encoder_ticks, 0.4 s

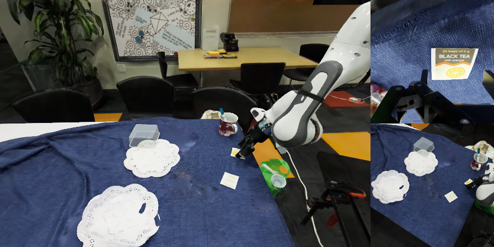R joints -64 54 22 -130 -8 201 -43, 477 -299 22, 47 -3 -88, 6 100 0, 75. Camera 507 347 588, 27 -78 -57, -95 -32 -1
1323,2668,2301,564,1954,4338,1562,75

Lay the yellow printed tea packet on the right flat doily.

1326,2702,2294,592,1945,4347,1559,75
